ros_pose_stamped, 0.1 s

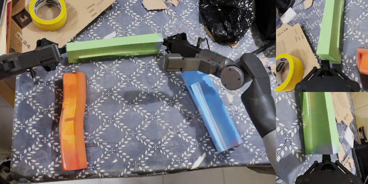R 605 -168 46, 63 61 -48, 65 -8 75, 0. L 572 129 55, 51 -67 -55, -84 -25 -48, 0. Camera 160 -1 883, 32 -9 -94, -4 -100 8
right_pose: {position: {x: 0.6053, y: -0.1678, z: 0.0461}, orientation: {x: 0.532, y: 0.675, z: 0.507, w: 0.065}}
right_gripper: {position: 0.0000}
left_pose: {position: {x: 0.5718, y: 0.1287, z: 0.0554}, orientation: {x: 0.635, y: -0.608, z: 0.471, w: 0.073}}
left_gripper: {position: 0.0000}

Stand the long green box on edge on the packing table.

right_pose: {position: {x: 0.6026, y: -0.1604, z: 0.0408}, orientation: {x: 0.530, y: 0.675, z: 0.510, w: 0.052}}
left_pose: {position: {x: 0.5705, y: 0.1211, z: 0.0524}, orientation: {x: 0.632, y: -0.609, z: 0.473, w: 0.078}}
